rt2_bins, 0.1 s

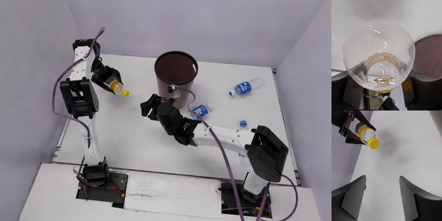R 286 135 202, 82 51 -28, 26 -75 -61, 55. L 419 319 130, 1 -29 -96, 83 -54 18, 56. Camera -142 38 900, 51 3 -86, 9 -100 2

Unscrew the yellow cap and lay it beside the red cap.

0 128 128 128 128 128 128 93 124 118 129 121 127 121 208
